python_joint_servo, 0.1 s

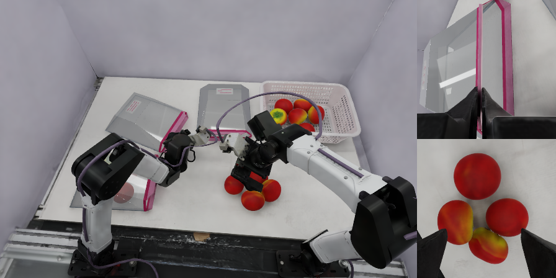R joints 29 81 61 -50 -15 -38, 237 -142 114, 14 39 -91, 94 -35 0, 87. L joints -37 117 48 48 -40 48, 435 134 59, 95 7 -29, -22 -50 -84, 4. Camera -129 -27 838, 57 3 -82, 1 -100 -3
right.servo_j([0.513, 1.419, 1.060, -0.872, -0.268, -0.666])
right.gripper.move(0.087)
left.servo_j([-0.646, 2.036, 0.830, 0.841, -0.690, 0.839])
left.gripper.move(0.004)

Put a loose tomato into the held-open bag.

left.servo_j([-0.630, 1.909, 0.862, 0.621, -0.624, 0.692])
left.gripper.move(0.000)
